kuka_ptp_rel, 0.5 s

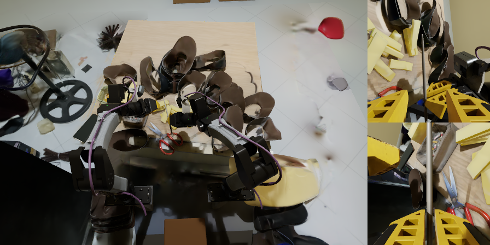R joints 26 84 49 -6 -38 30, 296 29 149, 26 81 -52, 36 -58 -73, 6. L joints 0 84 61 -31 54 -21, 339 93 196, 34 -81 -48, -15 -55 82, 38. Camera -145 -29 963, 47 0 -88, -4 -100 -2

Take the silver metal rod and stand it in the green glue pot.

R: GRIP(0.0)
L: PTP_REL {A1 0.10, A2 -0.12, A3 -0.10, A4 -0.15, A5 0.01, A6 0.12}
L: GRIP(38.6)
